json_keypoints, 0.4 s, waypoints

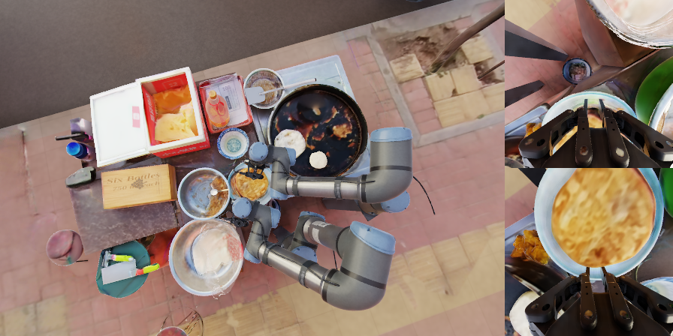R 481 192 56, -3 4 -100, 67 74 1, 24. L 342 346 57, 4 -3 -100, 72 69 0, 24. Camera 315 306 1250, 14 -7 -99, -52 -85 -1
{"right": {"points": [484.4, 187.2, 175.9, 466.2, 175.3, 55.8, 495.5, 207.9, 56.2]}, "left": {"points": [337.0, 349.7, 177.1, 357.4, 361.0, 57.4, 325.6, 330.5, 57.2]}}

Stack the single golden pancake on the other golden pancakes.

{"right": {"points": [487.4, 182.1, 175.6, 468.9, 169.9, 55.6, 498.1, 202.5, 55.8]}, "left": {"points": [332.7, 356.1, 178.4, 353.0, 367.3, 58.6, 321.3, 336.8, 58.5]}}
